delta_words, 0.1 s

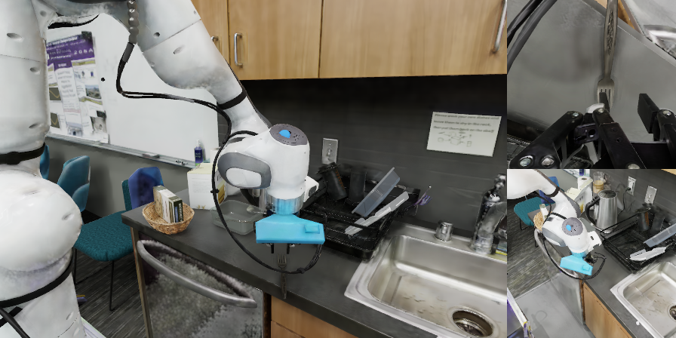R 63 408 649, 0 93 36, -100 -2 5, 36. Camera 491, 0 28 96, 100 1 0

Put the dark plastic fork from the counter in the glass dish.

R right 6 near 5 tipnear 1 ccw 1 tipright 1 close 1
